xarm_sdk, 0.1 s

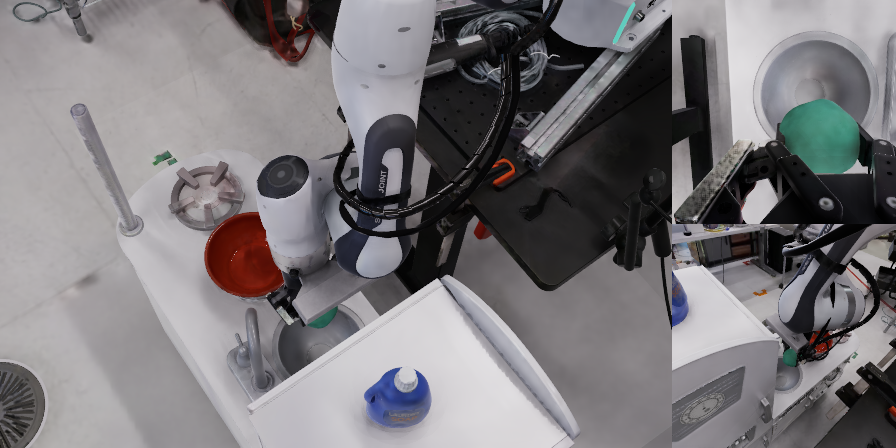R 562 103 92, -2 19 -98, 100 5 -1, 57. Camera 814 553 1381, -25 -39 -89, -84 54 0
arm.set_servo_cartesian([561.9, 103.0, 91.7, -179.4, -11.1, 92.6])
arm.set_gripper_position(557)

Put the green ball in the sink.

arm.set_servo_cartesian([572.5, 123.7, 14.0, -179.6, -12.0, 90.2])
arm.set_gripper_position(166)
